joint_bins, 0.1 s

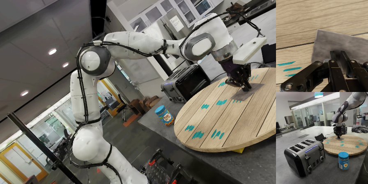R joints -9 33 -15 -99 15 130 -117, 623 -242 71, 2 4 -100, -99 10 -1, 15. Camera 112 -680 432, 27 95 -15, 72 -30 -62

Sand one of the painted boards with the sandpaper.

128 129 129 130 129 128 128 42
